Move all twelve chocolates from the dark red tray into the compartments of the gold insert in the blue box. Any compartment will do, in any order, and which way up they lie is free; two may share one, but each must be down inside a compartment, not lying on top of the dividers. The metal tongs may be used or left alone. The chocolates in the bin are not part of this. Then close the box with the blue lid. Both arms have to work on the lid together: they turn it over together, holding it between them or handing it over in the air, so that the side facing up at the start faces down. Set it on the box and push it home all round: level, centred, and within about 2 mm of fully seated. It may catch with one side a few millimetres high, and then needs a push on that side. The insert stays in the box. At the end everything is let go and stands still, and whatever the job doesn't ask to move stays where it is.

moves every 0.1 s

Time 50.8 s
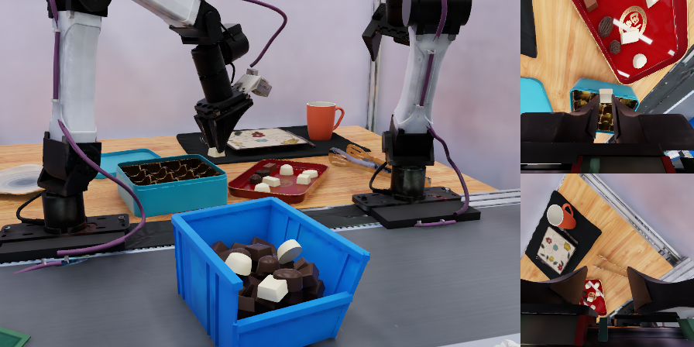C516 R577523562521574564583521448085 L478564518526595519560500420024

L463490490502516497490
L475490494502512497490
L479494493502511497490
L481498492500510498490
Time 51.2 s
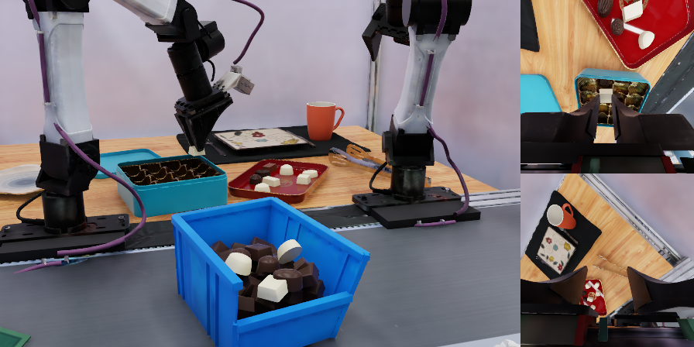C516 R577523562521574564583521448085 L469563516529594517550500414024

L478501490499509498490
L483498495500507498490
L488499495501505497490
L492501496500503497490
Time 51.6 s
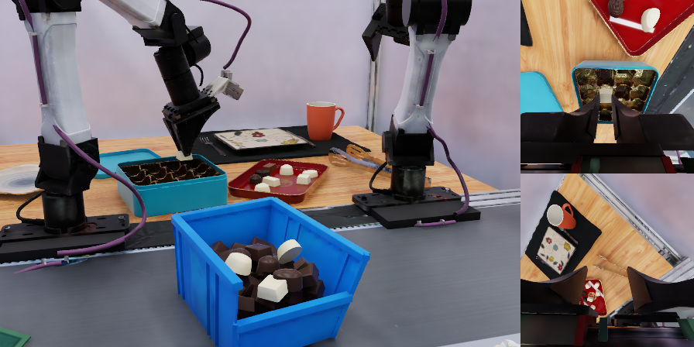C516 R577523562521574564583521448085 L464565514530594515545500410024

L493503496500502497490
L495502500
L496501502502500497490
L497499502502500497490
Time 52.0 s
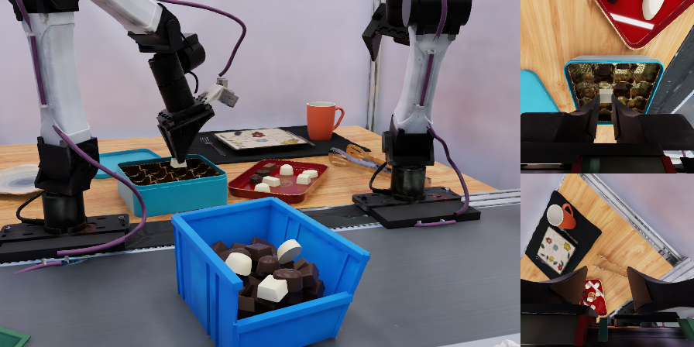C516 R577523562521574564583521448085 L461568512530595513543499410024

L497499503502499497490
L498497503502499497490
L499496503502499497490
L501494504502499496490
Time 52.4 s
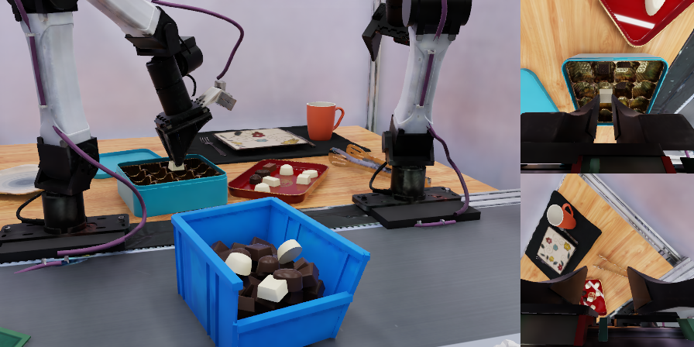C516 R577523562521574564583521448085 L460569512530595513543499410024

L501494504501499496490
L501494504501499497490
L501494503501499497490
L502494502
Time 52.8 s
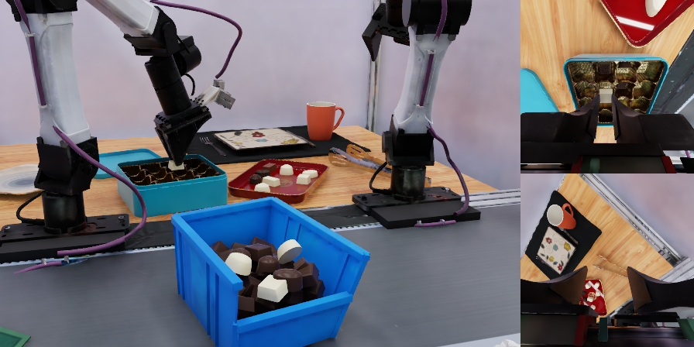C516 R577523562521574564583521448085 L460569512531594514543499410024

L502495502
L501496502
L501498502
L501499502
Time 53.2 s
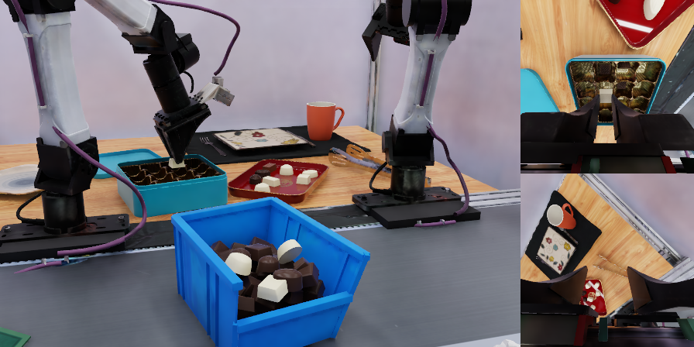C516 R577523562521574564583521448085 L460568512532593515544499410024

hold
hold
hold
hold
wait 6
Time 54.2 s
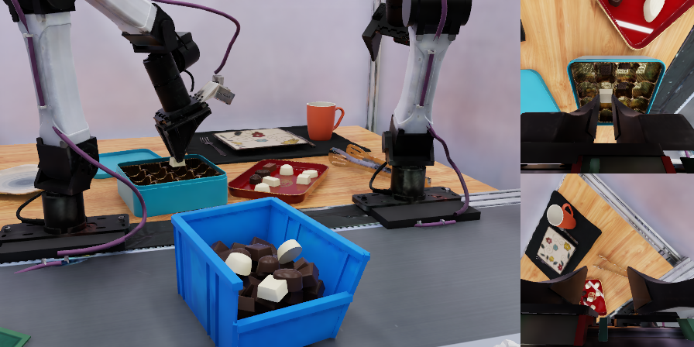C516 R577523562521574564583521448085 L461567513533593515544499410024

hold
L500509500
L500517501
L500521501
L499523497
L497519494
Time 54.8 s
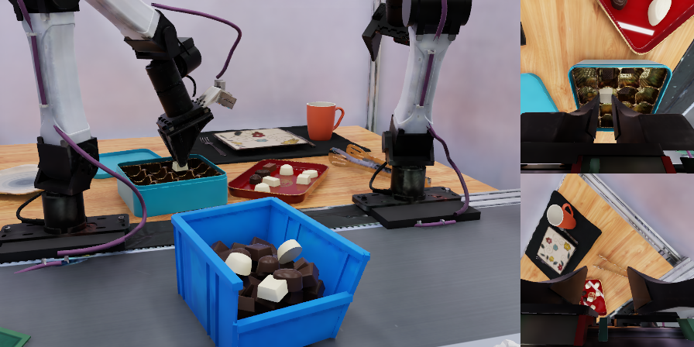C516 R577523562521574564583521448085 L462571515533593516544500410024

L496514494
L496510494
L496510493
L496510492497500502514
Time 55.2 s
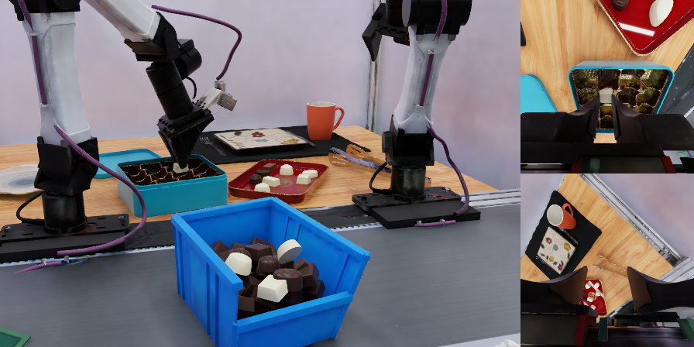C516 R577523562521574564583521448085 L462571515534593517544501410025

L495510492497500502506
L496509492497500502500
L497506494
L498503497
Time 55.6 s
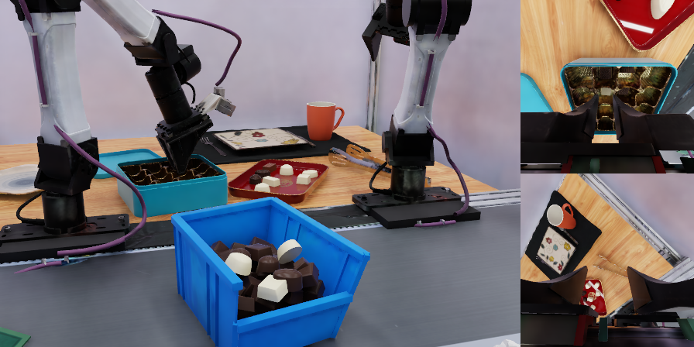C516 R577523562521574564583521448085 L461573513532593515544499410030

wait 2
L500488500
L501476500
L509465501500504500500
L518455505502509499500
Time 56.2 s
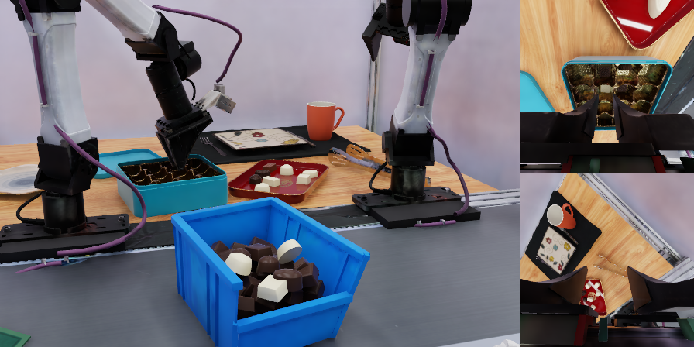C516 R577523562521574564583521448085 L462570514532594513543498410030

L529461507502513499500
L535473504500515500500
L538489502498516501500
L539497502497516501500
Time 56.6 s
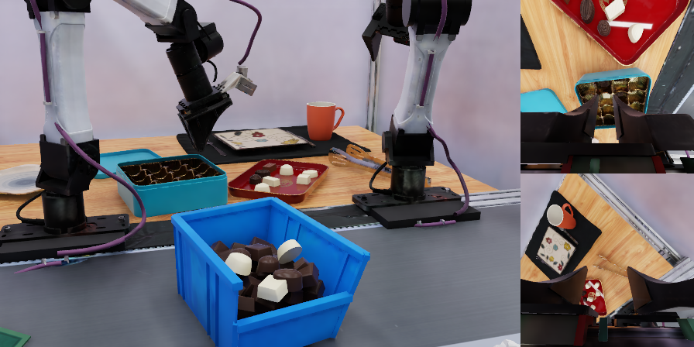C516 R577523562521574564583521448085 L473563516534594510530500405030

L540498503499515500504
L543495506500515499500
L544495507500516498500
L545495508500516498500
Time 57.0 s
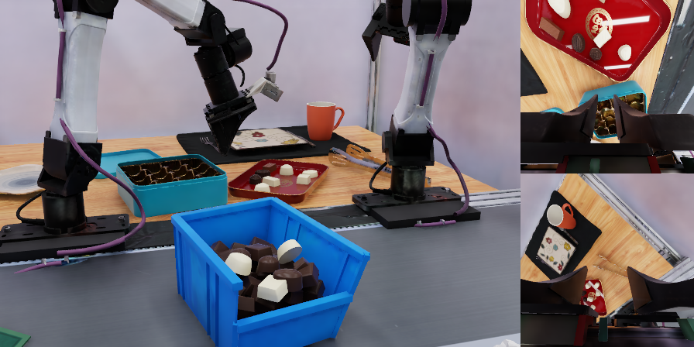C516 R577523562521574564583521448085 L485565518534594504515499401033

L543498507500516498500
L542499506500516498500
L542500505500516498500
L542500505500516498500
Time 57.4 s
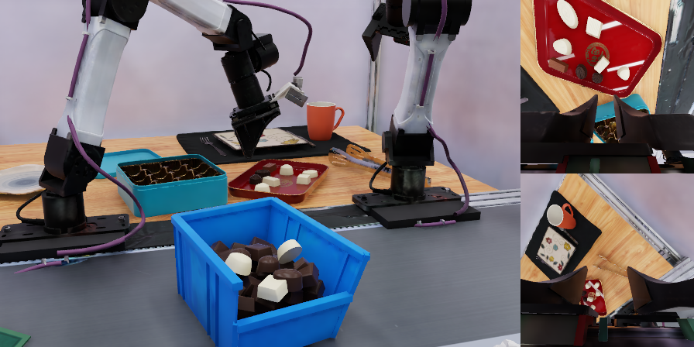C516 R577523562521574564583521448085 L497568520534594500502499400033

L542500505499516499505
L542500504499517499505
L542501504499517499505
L539502502499517499500
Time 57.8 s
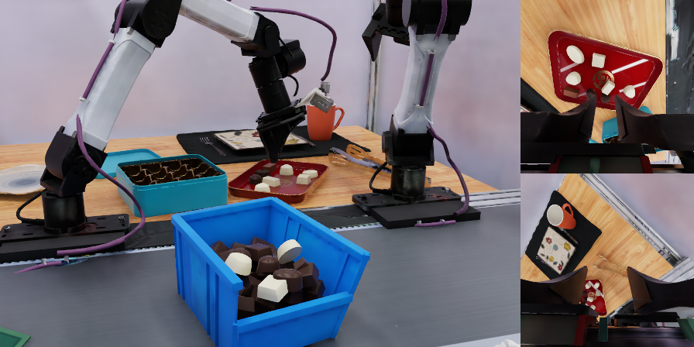C516 R577523562521574564583521448085 L511571524535594496488500401038

L526499499498512500500
L522498498498511500500
L518497497498510500500
L521497499498510499500
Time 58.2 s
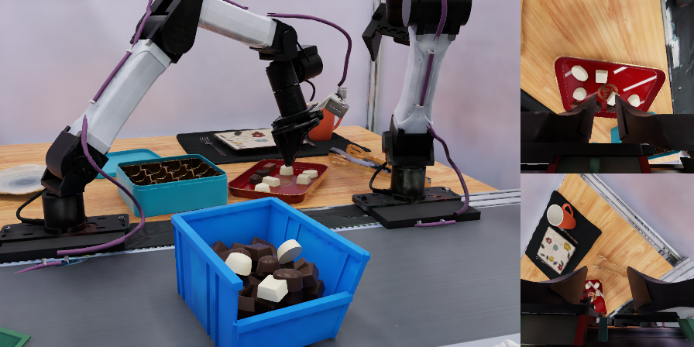C516 R577523562521574564583521448085 L520573526534594492476500403039

L517498498498509499500
L512501495497507500500
L508500494497505500500
L508499496498503499500
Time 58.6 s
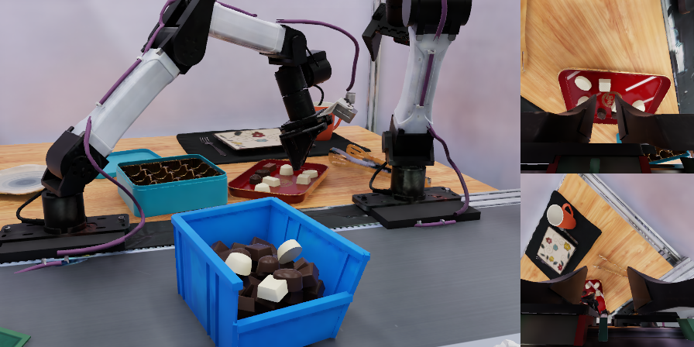C516 R577523562521574564583521448085 L524576526533594490471499404039

L509499497499503499500
L509499497
L511499498
L510498498
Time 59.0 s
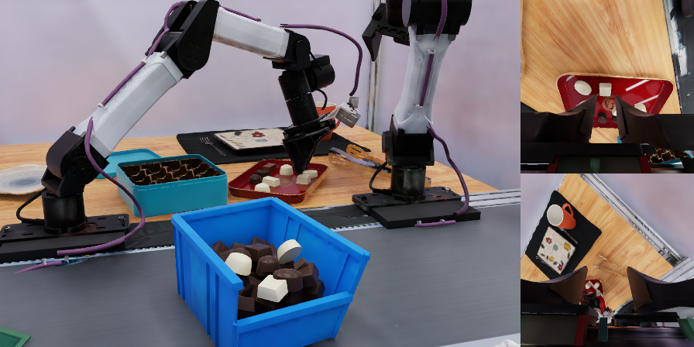C516 R577523562521574564583521448085 L525578526533594489470499405039

L508496499
L505494498
L503492497
L503491497
L503491497
L503491497
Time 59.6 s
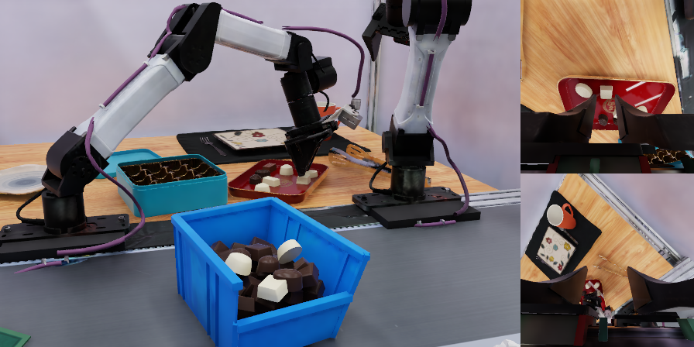C516 R577523562521574564583521448085 L526578526533594489470499405039

L503492498
L502494498
L501497498
hold
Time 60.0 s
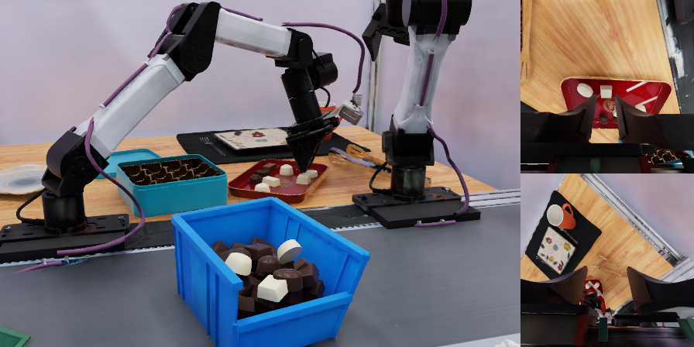C516 R577523562521574564583521448085 L527577526534593488469499405039

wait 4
L499504501
L498506500
L497508500
L496512499
